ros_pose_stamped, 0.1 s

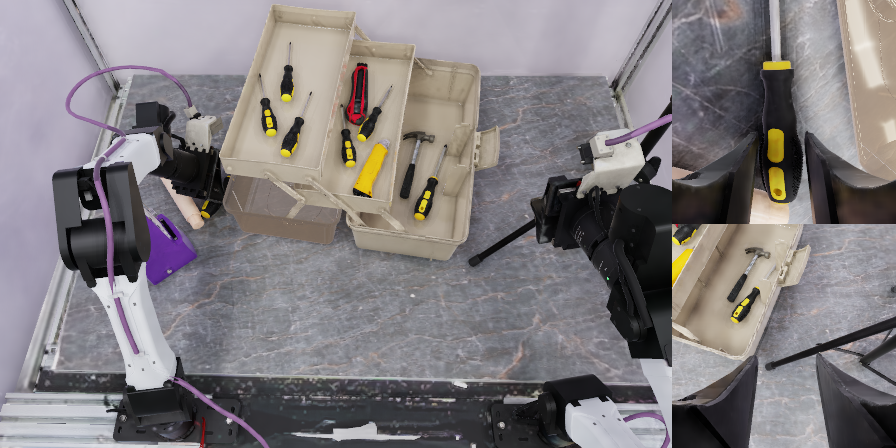R 248 -255 306, 92 17 -34, 18 -98 0, 46. L 433 296 24, 34 -44 -83, -38 -87 31, 32. Camera -169 17 962, 50 3 -87, 2 -100 -3
right_pose: {position: {x: 0.2482, y: -0.2554, z: 0.3060}, orientation: {x: -0.815, y: -0.076, z: -0.572, w: 0.053}}
right_gripper: {position: 0.0458}
left_pose: {position: {x: 0.4330, y: 0.2964, z: 0.0241}, orientation: {x: 0.943, y: -0.155, z: 0.216, w: 0.200}}
left_gripper: {position: 0.0323}

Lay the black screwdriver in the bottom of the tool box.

right_pose: {position: {x: 0.2482, y: -0.2553, z: 0.3060}, orientation: {x: -0.815, y: -0.076, z: -0.573, w: 0.053}}
right_gripper: {position: 0.0457}
left_pose: {position: {x: 0.4348, y: 0.2971, z: 0.0271}, orientation: {x: 0.942, y: -0.158, z: 0.220, w: 0.200}}
left_gripper: {position: 0.0000}
